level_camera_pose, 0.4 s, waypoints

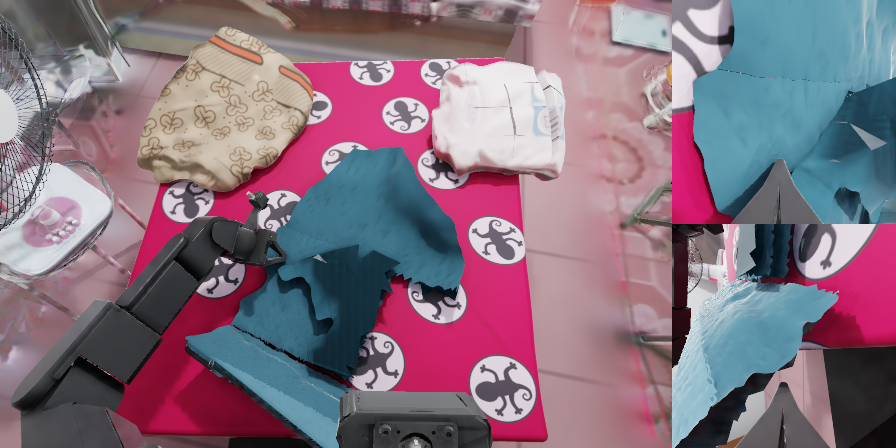R 59 783 -9, -73 49 48, 49 86 -13, 0. L -118 819 349, 64 76 6, 73 -60 -32, 0. Camera 849, -1 89 46, 100 1 0
R515696248427549548549586487000 L470705337564576506573440468000

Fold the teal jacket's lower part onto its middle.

R517683257427548548550586490000 L467711334561579503577442473000
